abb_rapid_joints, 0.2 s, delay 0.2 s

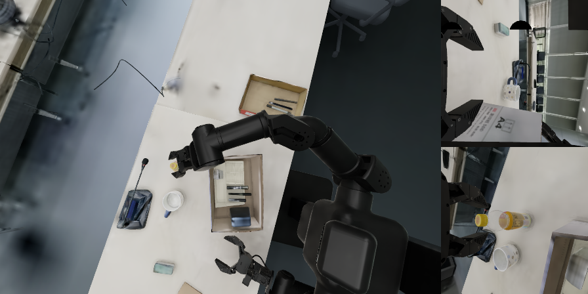R joints -116 -22 124 -61 56 -48 6, 664 -100 205, 49 28 -82, -48 87 1, 61. L joints 48 12 9 -142 14 16 -4, 370 233 83, 95 -14 -29, -14 -99 2, 108. Camera 455 -139 1056, 2 -12 -99, -97 -25 1
T_ROB_R: MoveAbsJ [-116.3,-22.4,124.0,-60.9,55.5,-48.2,6.1], vmax, fine, tool0;
T_ROB_R: g_MoveTo 60.9;
T_ROB_L: MoveAbsJ [47.5,12.3,8.9,-142.1,14.1,15.8,-3.5], vmax, fine, tool0;
T_ROB_L: g_MoveTo 107.8;

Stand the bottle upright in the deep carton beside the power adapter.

T_ROB_R: MoveAbsJ [-116.3,-22.7,124.0,-61.6,55.6,-47.5,6.5], vmax, fine, tool0;
T_ROB_R: g_MoveTo 21.0;
